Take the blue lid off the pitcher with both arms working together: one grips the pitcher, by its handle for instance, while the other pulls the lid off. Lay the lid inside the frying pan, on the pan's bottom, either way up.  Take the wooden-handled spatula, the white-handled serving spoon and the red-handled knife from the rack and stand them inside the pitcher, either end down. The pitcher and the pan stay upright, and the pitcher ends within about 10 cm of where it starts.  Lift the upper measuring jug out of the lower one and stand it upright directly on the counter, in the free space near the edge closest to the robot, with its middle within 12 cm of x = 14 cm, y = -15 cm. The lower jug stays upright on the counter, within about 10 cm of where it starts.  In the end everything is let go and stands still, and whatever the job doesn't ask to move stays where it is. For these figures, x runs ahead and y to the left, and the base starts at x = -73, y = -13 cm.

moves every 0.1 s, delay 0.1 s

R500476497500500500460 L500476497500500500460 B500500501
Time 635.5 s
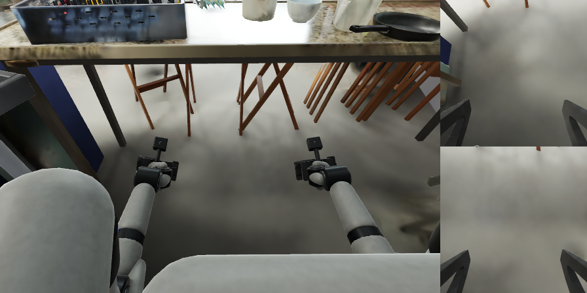C545 R585660383513568573598479502089e574605266 L443660381487566574598521499089e453605264

R498455494499500501460 L501453494500500500460
R499442495501500500460 L500441493501500500470
R500444493500500500466 L498442492500500501491
R498446492499499500482 L499444491
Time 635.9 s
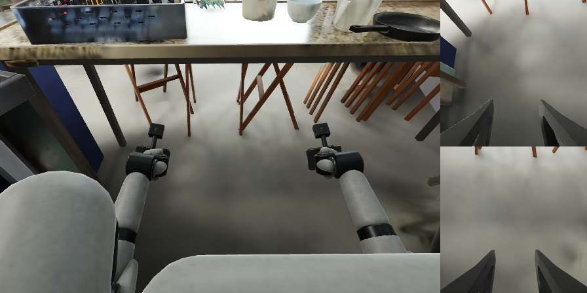C545 R585642381513567573598479501032e577605264 L443641379487566574598521498044e450605262

R498446493499499500495 L499445492e498498503
R497445494e505495508 L499443493e499497508
R498440497501498500500e507491513 L501441495
R497441499502495498500 L502439499
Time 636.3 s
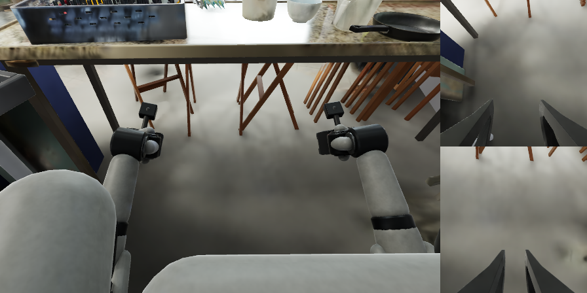C545 R585620377513568572598479502019e581603266 L443619375486567573598522499044e448603263

R497442499501493497500 L502440500
R497442500501491496500 L501440501
R498440501502490495500 L501438502
R498441501502490495500 L501439503503502500500
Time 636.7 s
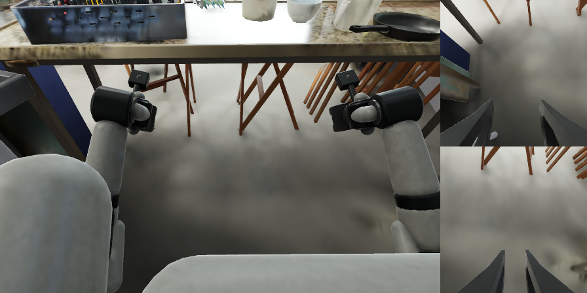C545 R585596377510566575596474510019e589595272 L444596375487566574598521498044e445597272

R499465500501494497500 L496458500500499501500e487466509
R498463499500494498500 L494456500501500502500
R497473499499496499500 L501472499498499500500
R498461499500494497500e519453497 L499463500501501501500
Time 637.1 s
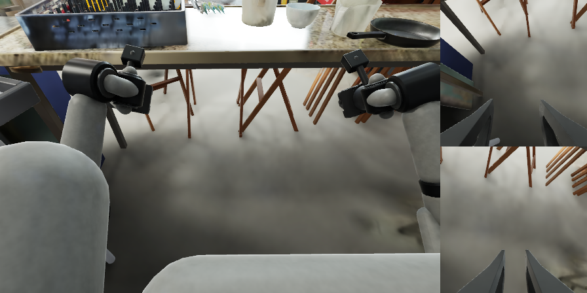C545 R584581380506564577593469518019e596583276 L443579377488564576598521498044e439586278

R498472499500496498500e516458493 L500470499498498500500
R503461499500496496500 L499461500500501500500
R501473500499496499500 L500470499499500500500
R500485500 L499481498497497501500
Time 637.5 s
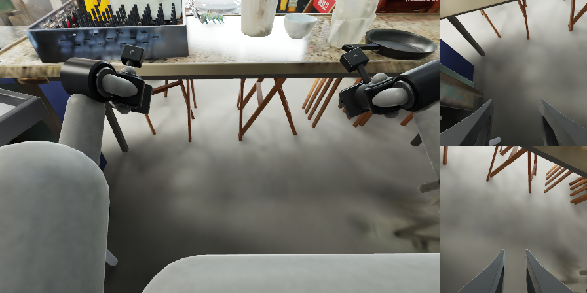C545 R582581378504562578591466523019e599581272 L442581377490564576598521496044e436588278

R499472499500496499500 L499469499500499501500
R501479497498497498500 L503474498497499500500
R500463499500495497500e516451495 L499462499500501500500
R498472499500496499500e513455494 L500470498497498500500
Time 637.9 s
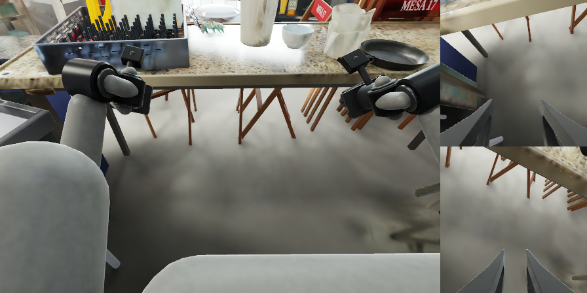C545 R585581379500562579589464528019e606578271 L445581377489564576598521497044e440588278

R501465498500494496500 L500462498500502500500
R501475499499496497500 L503470497497500500500
R501467498500494497500 L501462498500502500500
R498476498500495499500 L502470498498499500500
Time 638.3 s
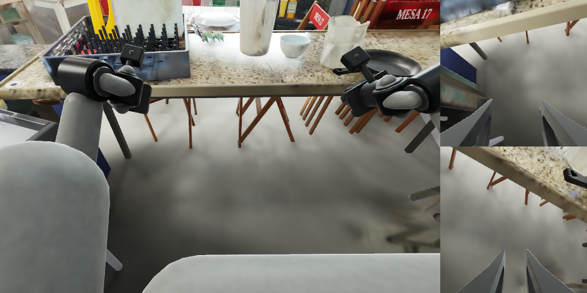C544 R587576378499560580586460531019e610569266 L447578378493565576598520493044e438584279

R500475495500492495500 L509464495498505499500
R497472492500487493500e519444482 L516456492499511497500
R499468491501484491500e522444480 L519450490501515496500
R498472490501482490500 L521449490502517495500
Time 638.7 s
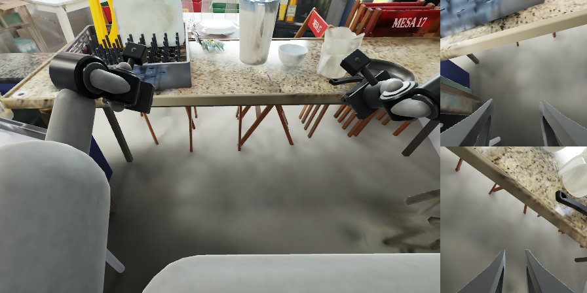C545 R584576379490557581577452543019e616565265 L449576375501565576598516485044e434583278

R496480488501482490500 L524455489502519495500
R496489487499482491500 L523458489503519495500
R496488488499482491500 L523457489503519495500
R498487489500483491500 L523457490503519495500
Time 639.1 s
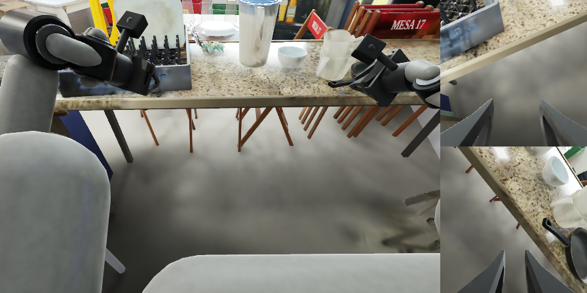C545 R588564372476555580555440558019e627555254 L464560367527562574591508460044e430571273

R500486490500484492500 L523456490503519495500
R502485491500484492500e501497490 L522457490503519495500e476453491
R502482491501484491500e501494493 L521457490503518494500e478452489
R501482491501484491500 L519459490502517495500
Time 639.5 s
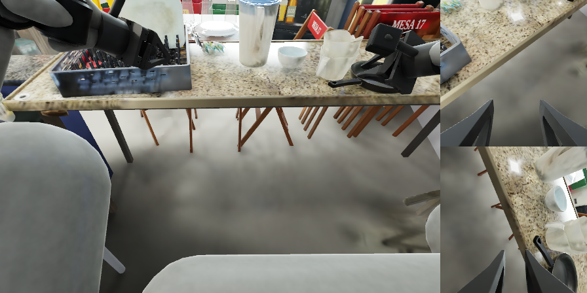C545 R586554368464556575530431566019e627554250 L475542362552555565576503436044e421556271

R501482492501483491500 L519460490502517495500
R503479492502484491500 L520461491503517495500
R503477492502484491500 L514471494502512497500
R501475493503483491500 L509480496502508498500
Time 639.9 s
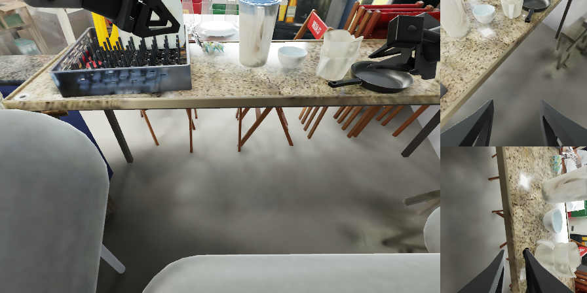C545 R586547364454559566503427568019e628552250 L483527358571549551559500419044e418543270

R502473493503484491500 L504489498501504499500
R501474493502484491500 L501496500
R500474492502483491500
R500473492503483491500
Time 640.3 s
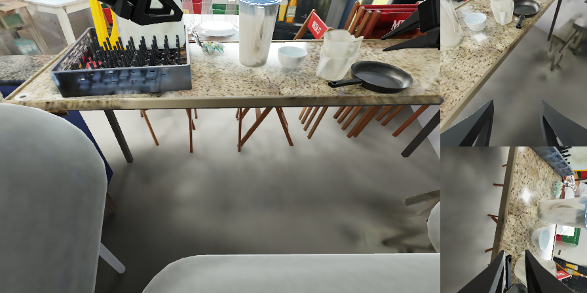C545 R586536361447563557477424561019e628545253 L485523357574547548554500416044e417540270

R500473493503484492500
R501477494502486493500
R501482496501491494500
R501485497501493495500
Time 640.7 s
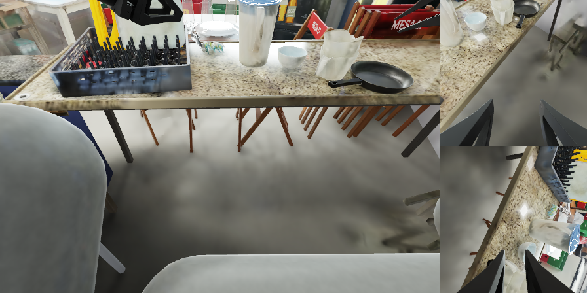C545 R585527358442566548456425550019e628534257 L485523357574547548554500416044e417540270

R501489496501493495500
R502490497500494496500 Le498495497
R501491498500495497500 Le498495496
R502492498500496497500
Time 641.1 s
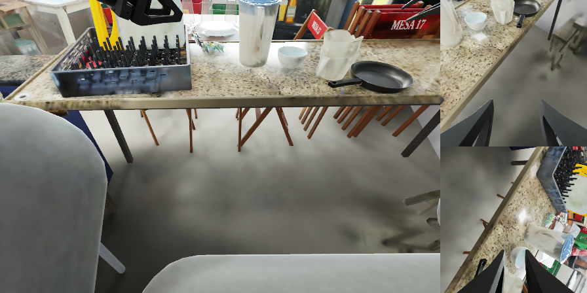C545 R585523357442569543447427544019e628526258 L485524357574548548554500416044e417539270

R502494499
R502495499500498499500
R502495498500496498500
R502493499500497498500
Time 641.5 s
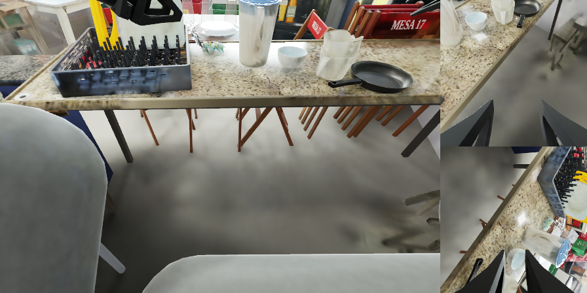C545 R585521356441570541443429540019e627522259 L485524357574547548555500416044e417539270

R501494500
R501498500
R502500501
R502500501
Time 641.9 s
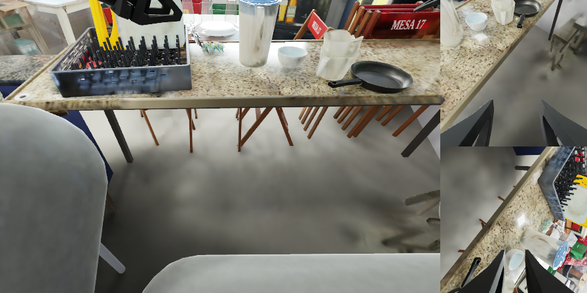C545 R585519355442571540440430538019e626518259 L485523357574547548555500416044e417539270

R502500501
R503500501
hold
hold
hold
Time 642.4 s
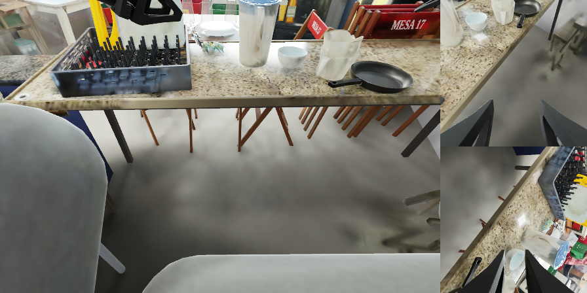C545 R585519356442571540441429539019e626518260 L485524357574547548555500416044e417539270

hold
B505501501
B510501501
B515501501
B518502500
B519502500
B519502501
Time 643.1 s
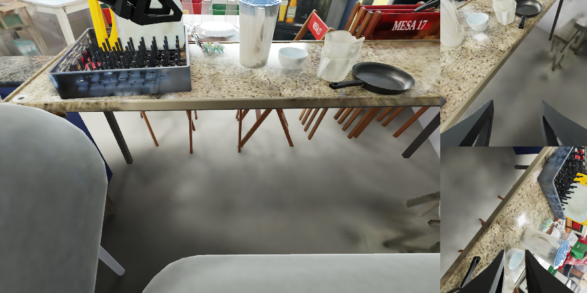C545 R582522356442571541442429540019e621521259 L482526360575547547553500415044e412541274

B519502501
B519502500
B519503500
B519503500
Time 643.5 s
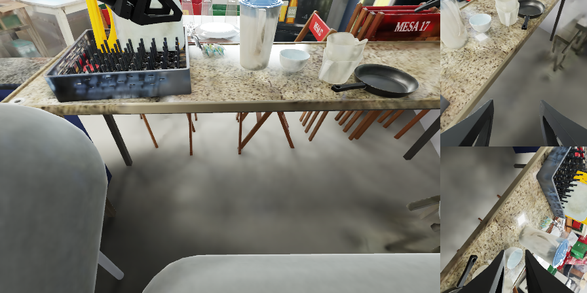C546 R577527358441571539441429539019e618526262 L476531359574547548555500416044e409546271

B519503501
B520502501
B520502501
B520502500
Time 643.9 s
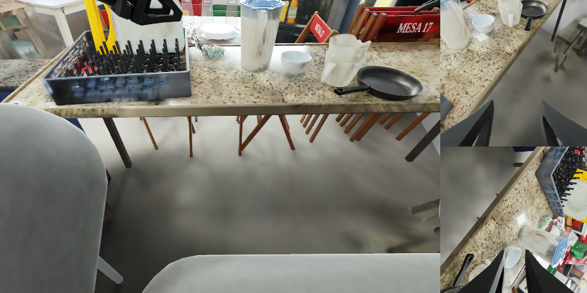C545 R585523357442571541442429540019e623522259 L484528360575547547553500415044e415543274

B519503500
B519503501
B519503501
B519502500
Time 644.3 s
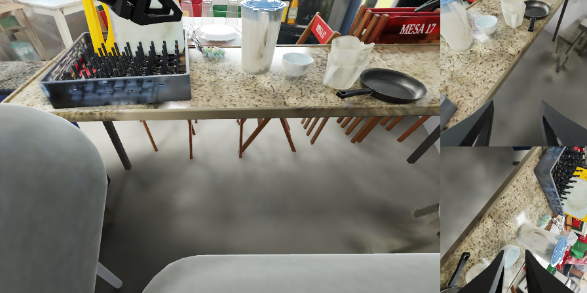C546 R582525357442571541442429540019e621524260 L482529361575547547553500415044e412544274

B519502501
B519502501
B519503501
B520503501
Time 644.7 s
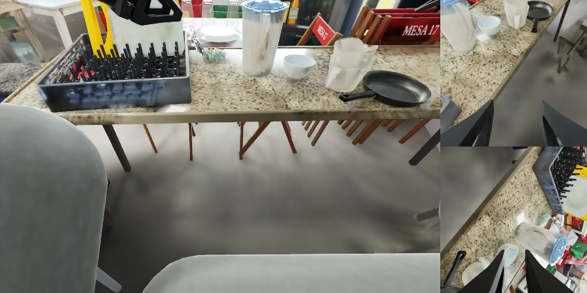C546 R582524357442571540441429539019e621523261 L481529360574547548554500416044e413544273

B520503501
B520502501
B519502501
B519502501
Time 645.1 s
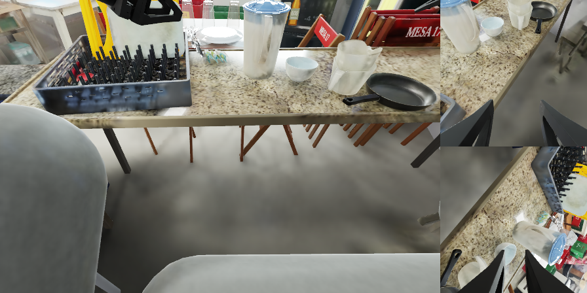C545 R581522358442571540441429539019e621520262 L480526361574547548554500416044e412541273

B519502500
B519503500
B519503501
B519503501
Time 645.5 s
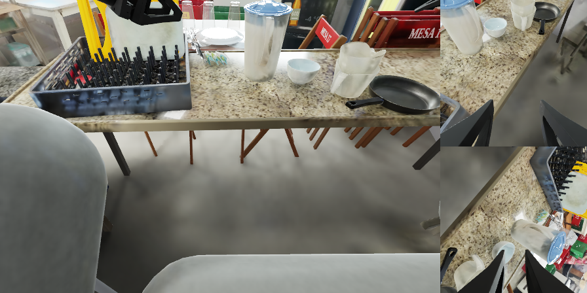C545 R580521356442571541442429540019e619519259 L480525360575547547553500415044e410540273

B519503501
B520502501
B520502501
B520502501
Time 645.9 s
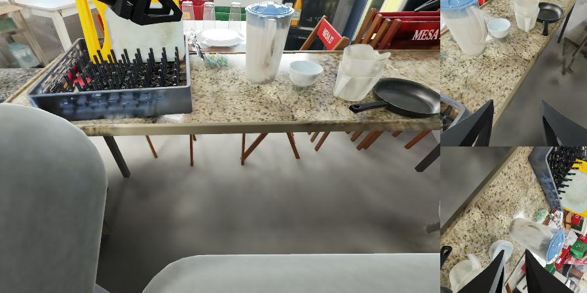C545 R583522358442571540441429540019e622521261 L482527361574547547554500416044e413542274

B519502501
B519503501
B519503501
B519503501
